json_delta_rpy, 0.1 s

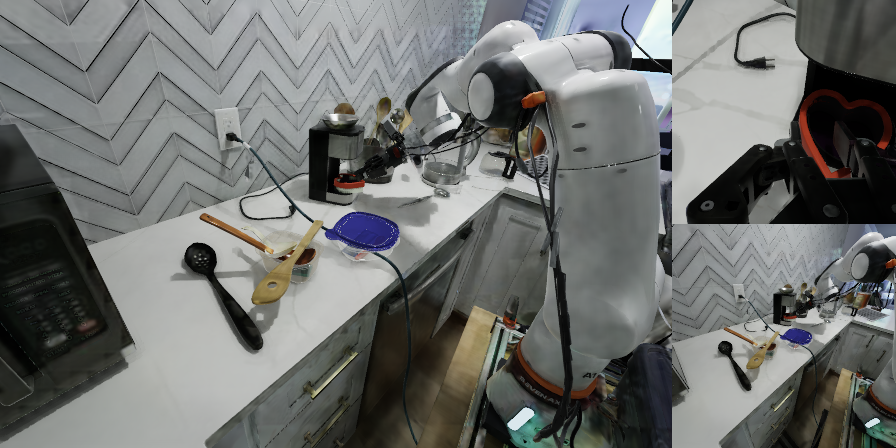R 616 -298 112, 66 53 -53, 62 -78 0, 34. Camera 153 501 488, 48 -70 -53, -81 -59 5

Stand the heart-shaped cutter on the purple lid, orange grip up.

{"arm": {"position": {"x": 0.6, "y": 0.1, "z": -0.7}, "rotation": {"roll": 0.0, "pitch": 0.0, "yaw": 0.4}}}
